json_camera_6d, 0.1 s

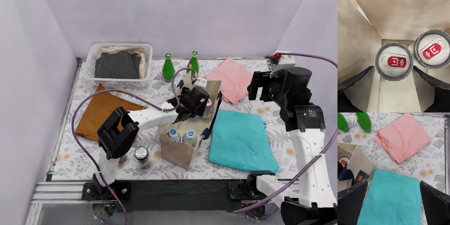R 330 -94 788, -9 -54 83, 99 -9 5, 79. L 114 -37 1015, 28 -33 90, 93 31 -17, 62. Camera 971, -1 -52 -86
{"right": {"position": [0.330, -0.094, 0.788], "rotation": [-0.050, -0.835, -0.548, 0.994, -0.093, 0.050], "gripper": 0.079}, "left": {"position": [0.114, -0.037, 1.015], "rotation": [0.227, -0.892, -0.392, 0.934, 0.313, -0.171], "gripper": 0.062}}

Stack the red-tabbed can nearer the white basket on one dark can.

{"right": {"position": [0.330, -0.094, 0.787], "rotation": [-0.050, -0.835, -0.548, 0.994, -0.093, 0.050], "gripper": 0.080}, "left": {"position": [0.117, -0.053, 1.013], "rotation": [0.207, -0.888, -0.412, 0.934, 0.304, -0.186], "gripper": 0.062}}
